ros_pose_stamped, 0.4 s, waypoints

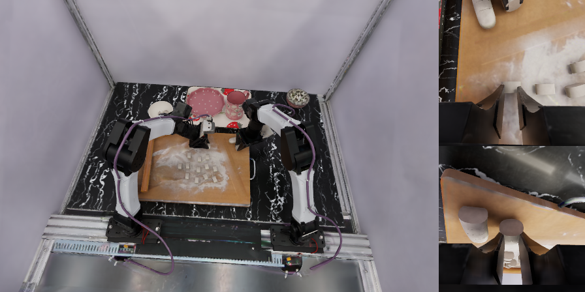R 368 -87 38, -6 13 -99, -91 -41 0, 18. L 364 56 50, 1 -81 -58, -100 -1 0, 17. Camera -162 1 934, 51 0 -86, 4 -100 2
right_pose: {position: {x: 0.3683, y: -0.0873, z: 0.0379}, orientation: {x: -0.837, y: 0.542, z: 0.064, w: 0.039}}
right_gripper: {position: 0.0183}
left_pose: {position: {x: 0.3639, y: 0.0560, z: 0.0504}, orientation: {x: 0.633, y: -0.626, z: 0.323, w: 0.322}}
left_gripper: {position: 0.0175}

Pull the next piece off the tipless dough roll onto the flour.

right_pose: {position: {x: 0.3654, y: -0.0860, z: 0.0337}, orientation: {x: -0.833, y: 0.549, z: 0.066, w: 0.036}}
right_gripper: {position: 0.0000}
left_pose: {position: {x: 0.3631, y: 0.0582, z: 0.0403}, orientation: {x: 0.625, y: -0.625, z: 0.326, w: 0.335}}
left_gripper: {position: 0.0000}
